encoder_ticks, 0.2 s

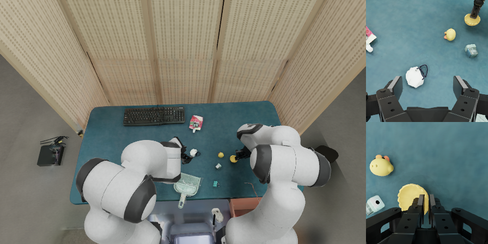R joints -3 16 -7 -140 39 142 -95, 445 -281 46, -4 37 -93, 9 -92 -37, 6. L joints -26 -4 2 -153 -113 155 94, 419 34 143, 39 -60 -70, -83 -55 0, 65. Camera -89 45 1193, 57 2 -82, 5 -100 1
2009,2226,1971,457,2490,3665,973,6,1755,2006,2069,302,763,3816,3115,65

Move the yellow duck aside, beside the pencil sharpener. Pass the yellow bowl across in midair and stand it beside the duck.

1998,2270,1978,490,2509,3670,944,0,1745,1983,2057,295,733,3851,3103,65
